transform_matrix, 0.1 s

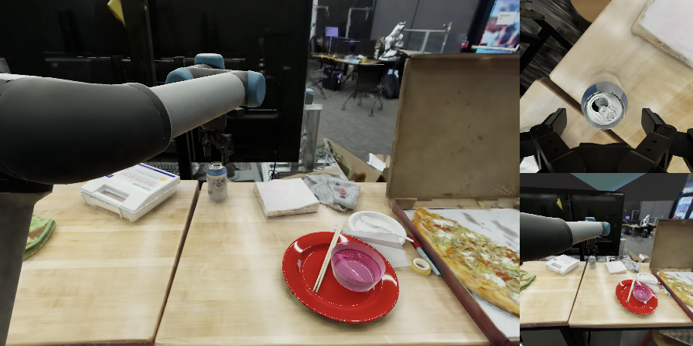R 710 140 146, 0 0 -100, -42 -91 0, 85. Camera 29 -256 525, 82 30 -48, 35 -94 2
matrix: 0.906 -0.423 -0.001 0.710 -0.423 -0.906 0.000 0.140 -0.001 0.000 -1.000 0.146; gripper: 0.085

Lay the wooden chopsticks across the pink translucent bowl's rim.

matrix: 0.906 -0.423 0.005 0.710 -0.423 -0.906 0.000 0.140 0.005 -0.002 -1.000 0.150
